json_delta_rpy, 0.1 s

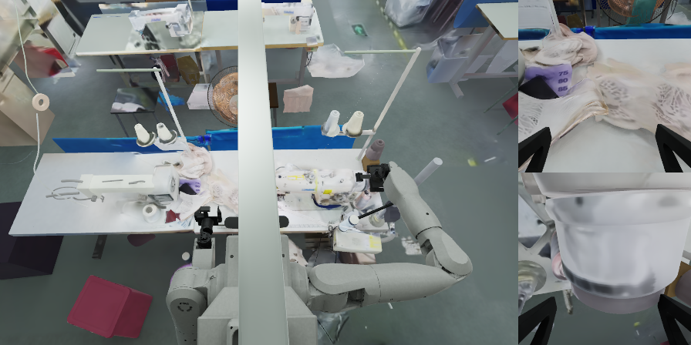R 545 -587 230, 27 0 -96, 96 -2 27, 89. L 456 255 135, 94 2 -34, 1 -100 -2, 89. Camera -117 -10 1471, 51 0 -86, -2 -100 -1

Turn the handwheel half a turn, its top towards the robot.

{"right": {"position": {"x": 3.4, "y": -0.1, "z": 0.5}, "rotation": {"roll": 0.1, "pitch": 4.1, "yaw": 0.1}, "grip": 1.00}}
